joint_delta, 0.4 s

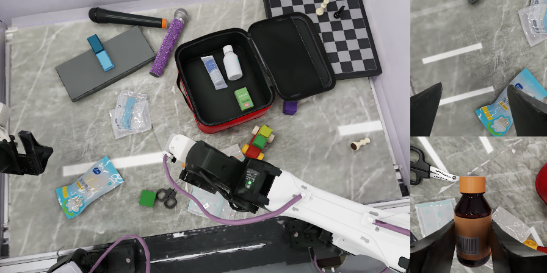R joints 55 90 56 -22 -2 -2, 202 -4 95, 29 48 -83, 86 -52 0, 42. L joints 24 74 55 -35 26 31, 308 389 162, 66 -18 -73, -26 -97 1, 85. Camera 146 -5 767, 20 -2 -98, -14 -99 -1

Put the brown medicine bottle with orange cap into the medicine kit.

R477509538470497505489
